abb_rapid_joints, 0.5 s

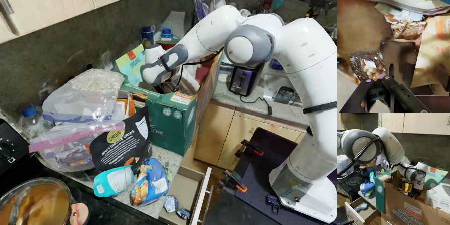R joints -5 48 -1 -86 2 128 92, 677 -66 48, -11 3 -99, 98 -17 -11, 64. Camera 184 535 727, 43 -60 -68, -81 -58 0
MoveAbsJ [-4.8,47.6,-1.3,-86.4,2.2,128.1,91.8], vmax, fine, tool0;
g_MoveTo 63.6;

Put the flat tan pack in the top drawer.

MoveAbsJ [-5.6,51.5,-1.3,-78.7,1.9,124.2,87.2], vmax, fine, tool0;
g_MoveTo 87.6;
